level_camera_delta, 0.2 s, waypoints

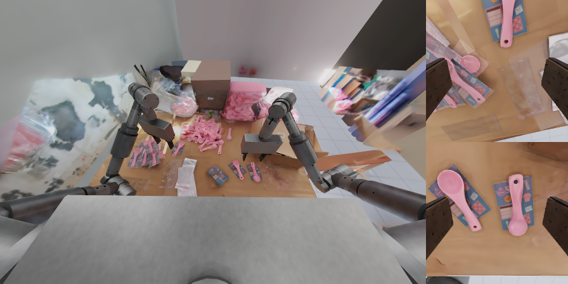R 208 535 306, 0 100 -1, 100 0 -4, 78. L -251 512 379, 0 100 0, 91 0 -41, 77. Base. Head 0 52. Camera 637, 1 79 61, 100 -1 0

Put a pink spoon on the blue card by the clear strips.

R496497504501501501501 L500500500499499499501 B500500501 E500498
